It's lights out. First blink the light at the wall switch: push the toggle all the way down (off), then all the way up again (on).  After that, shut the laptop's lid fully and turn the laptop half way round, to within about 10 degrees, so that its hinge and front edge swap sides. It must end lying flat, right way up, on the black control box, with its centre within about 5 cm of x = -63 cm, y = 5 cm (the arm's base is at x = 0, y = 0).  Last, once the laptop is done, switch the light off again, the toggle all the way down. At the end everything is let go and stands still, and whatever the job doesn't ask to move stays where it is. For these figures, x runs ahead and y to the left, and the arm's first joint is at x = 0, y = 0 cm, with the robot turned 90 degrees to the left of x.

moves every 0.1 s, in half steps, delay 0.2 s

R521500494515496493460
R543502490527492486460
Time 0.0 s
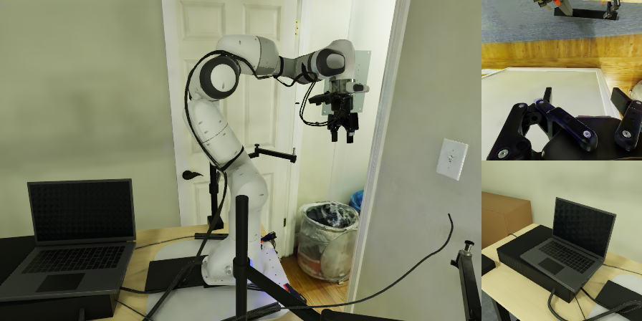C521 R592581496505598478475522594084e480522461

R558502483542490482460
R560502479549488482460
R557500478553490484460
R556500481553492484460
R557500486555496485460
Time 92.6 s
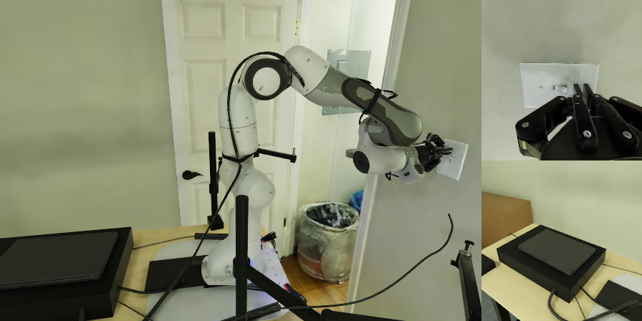C521 R674579476595500530500400502006e516519457

R521512501
R521508501
R521504501
R520502500
R520500500
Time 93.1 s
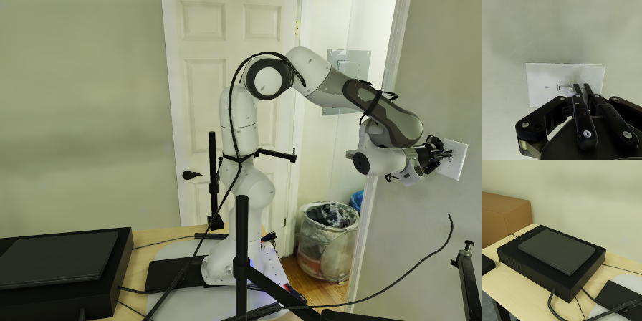C521 R675581476595502530501400502006e517519457

R518502501
R514502499
R509502498
R504506499
R503508498
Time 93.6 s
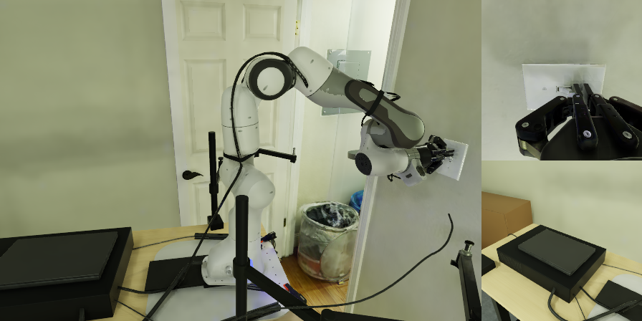C521 R677581476595500530500400501006e519519458

R502508499
R502508499
R500520497
R499532498
R499534498
R496544498
R496550498
R495556497
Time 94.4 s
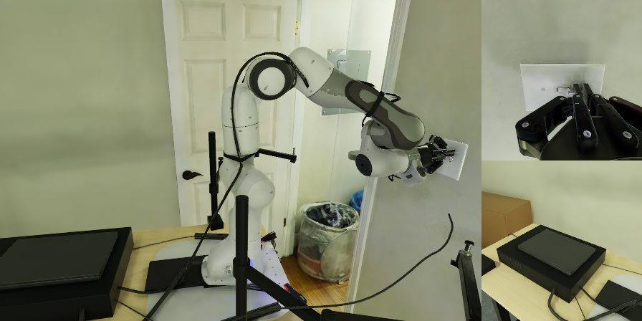C521 R677581476596498530498400500006e519519458

R495560497497500505500
R495564497495500507500
R493570498493500508500
R492570496495502509500
R491572495493502511500
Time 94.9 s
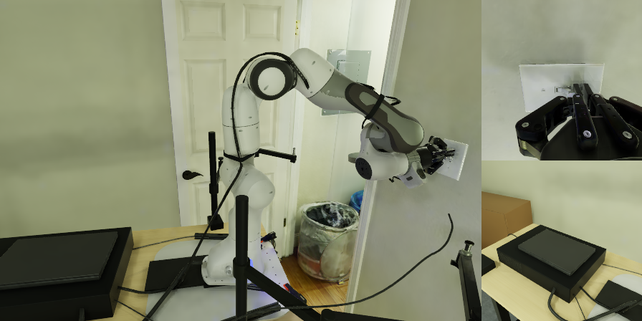C521 R677581476595495530496400498006e519519458

R489572496493502511500
R488572494491502512500
R486570495491502512500
R485570494491502512494
R485570494491502512514
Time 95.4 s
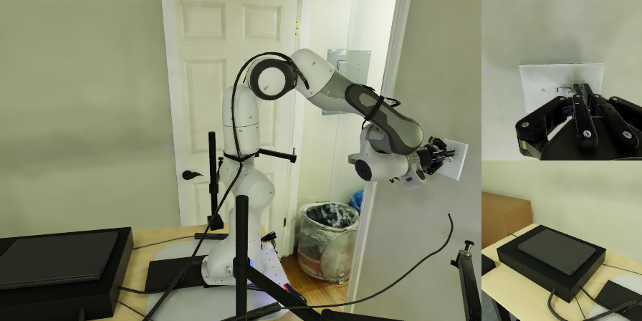C521 R677581476595494530495400497006e520519458

R485568494491500512500
R488562494491500512500
R492564496491500512495
R494550499492500509486
R494544499492500509487
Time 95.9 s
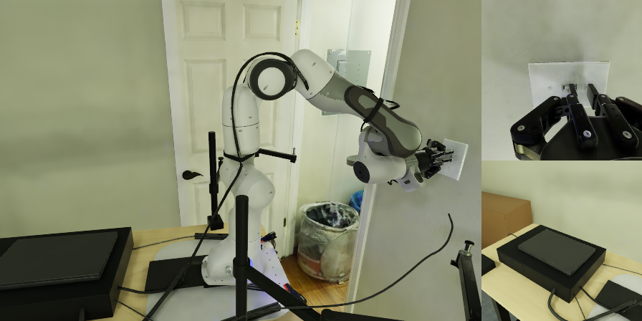C521 R676584475595496530496400497019e520519458

R494536499492500506500
R494530499492500506500
R494530499492500506500
R498510501492500506500
R502488503492500506494
R496488501492500506514
R487490500494500505500
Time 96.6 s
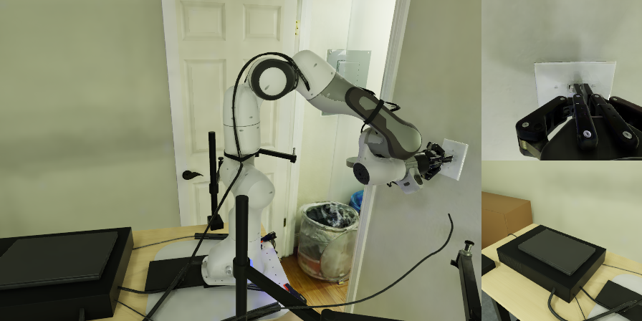C521 R676586475596497529498400498005e520519458

R478494502495498504500
R471504502495498504495
R448506495494498505486
R425502488495498504488
R398472481494498502540
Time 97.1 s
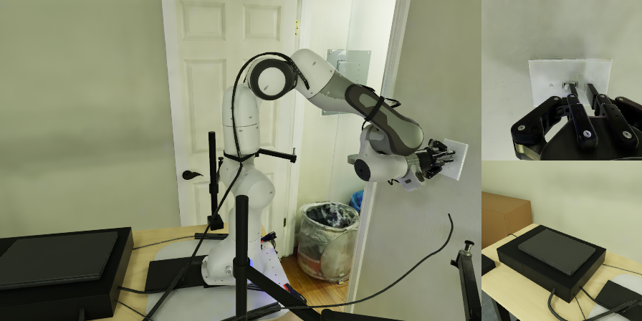C521 R676584475596498529499400499014e519519458

R377444472494496499540
R371414471496496498540
R369396473495496497540
R394418484495496497540
R419448494495494497540
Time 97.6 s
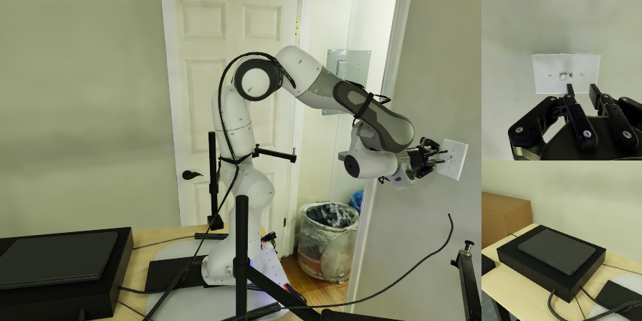C521 R665580470596501528501400499030e508518453

R442478504493494498540
R461500508493494501532
R469506509493494501523
R473504508493496501514
R477498506494496499506
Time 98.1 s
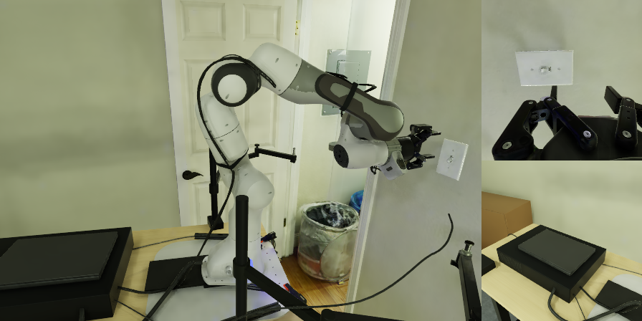C521 R657572468596500528500400498073e495519447

R481494502
R487492500
R493494498
hold
hold
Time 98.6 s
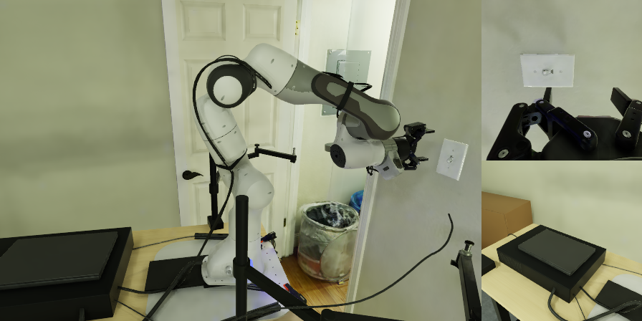C521 R654572469595500530500400501083e492520446

R506504501
R506504501
R506504501
R506504501
R506504501
R506504501
R506502501
R506500501
R504496499
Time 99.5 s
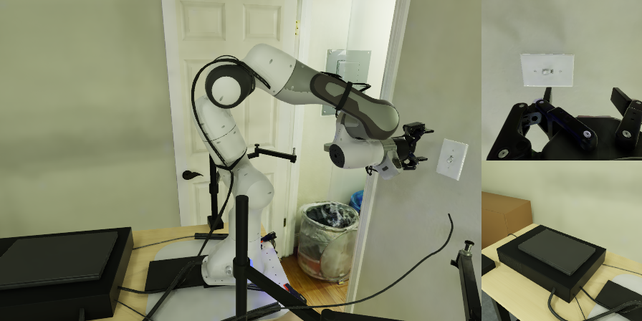C521 R653572469595500530500400501083e492520446

R504496499
R504494499
R503496500
R503496500
hold
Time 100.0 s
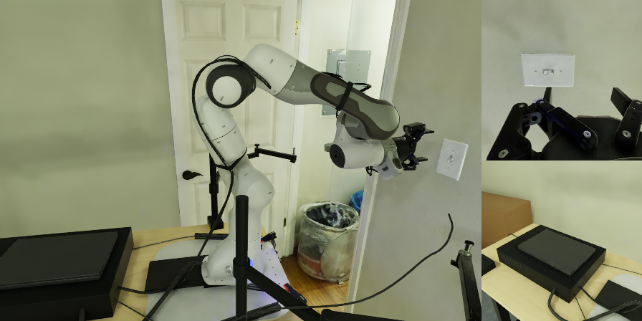C521 R653572469595501530500400501083e492520446

hold
hold
hold
hold
hold
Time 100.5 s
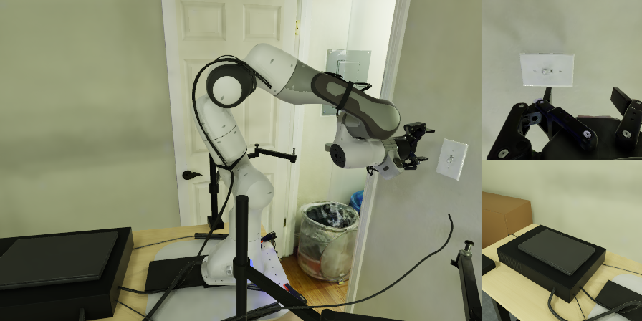C521 R654572469595500530500400501083e492520446

hold
hold
hold
hold
hold
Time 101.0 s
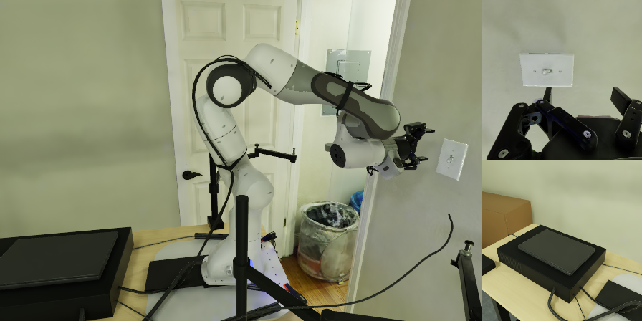C521 R654572469595500530500400501083e492520446

hold
hold
hold
hold
hold
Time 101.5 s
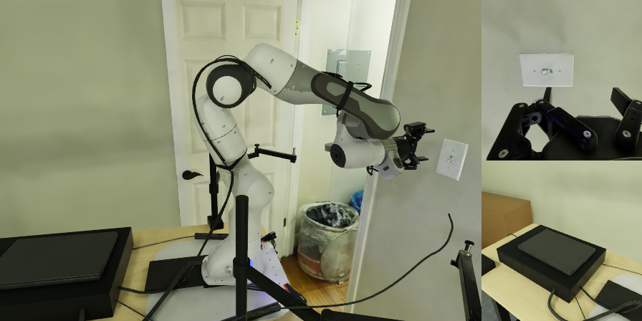C521 R654572469595500530500400501083e492520446

done
